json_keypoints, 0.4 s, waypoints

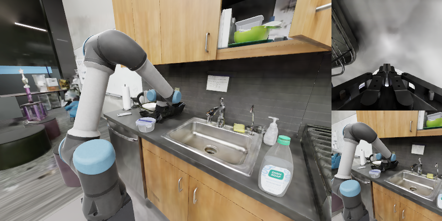R 527 303 180, -10 31 -95, -39 -89 -25, 1. Camera -72 -413 568, 67 68 -31, 70 -71 -3
{"arm": {"points": [538.8, 266.7, 294.0, 530.7, 312.7, 182.9, 522.6, 294.0, 177.8]}}

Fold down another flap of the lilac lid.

{"arm": {"points": [550.9, 279.1, 351.3, 539.2, 319.8, 238.6, 533.7, 301.1, 234.2]}}
